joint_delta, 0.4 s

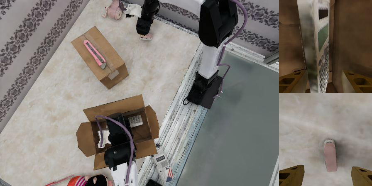R joints -20 110 89 -59 -8 -34, 387 -417 105, 21 6 -98, 26 -97 0, 56. L joints -43 92 61 -39 1 -88, 245 49 84, 24 -24 -94, 63 -70 34, 39. Camera 171 6 767, 11 -17 -98, -89 -46 -2

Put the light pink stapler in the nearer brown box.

R490515499488513499499 L499543585378500500501
